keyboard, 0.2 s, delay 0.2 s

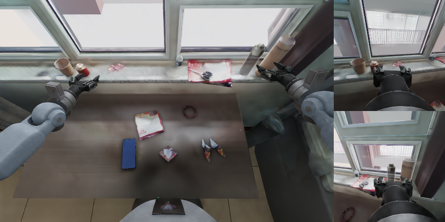R 442 573 499, -17 38 91, 98 0 18, 81. L -375 644 499, 17 39 91, 98 -1 -18, 77. Camera 906, 0 91 43, 100 1 0

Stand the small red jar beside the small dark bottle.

R> x1 L> a30 f4 s2
